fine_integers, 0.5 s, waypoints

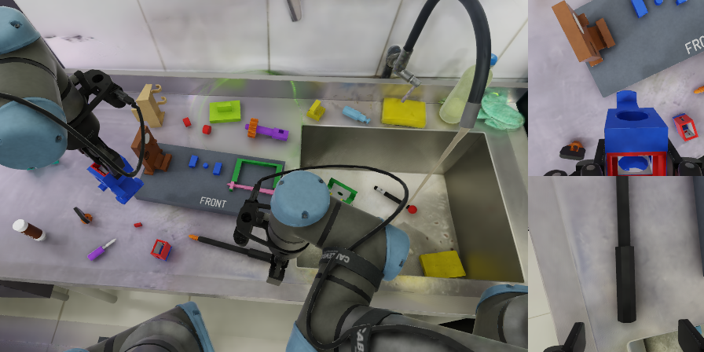R 268 21 306, 2 11 -99, 98 -20 0, 80. L 376 367 461, 0 0 -100, -50 -87 1, 45. Camera 73 10 1020, 47 8 -88, 9 -100 -4
26845,2141,30592,-23778,-19458,-1317,8003,37565,36677,46117,30310,-8069,-50,4530

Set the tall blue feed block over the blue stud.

26840,2139,30582,-23785,-19429,-1290,8038,47204,26685,42281,31190,-3147,-92,480
